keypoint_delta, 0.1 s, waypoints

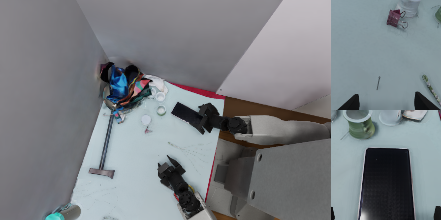R 146 889 217, -68 63 38, 49 0 87, 89. L -6 894 9, -45 57 69, 77 -15 62, 51. Camera 966, 0 96 27, 100 0 0

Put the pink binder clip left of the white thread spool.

R500500499498501498503500505 L475500542507500504493492505
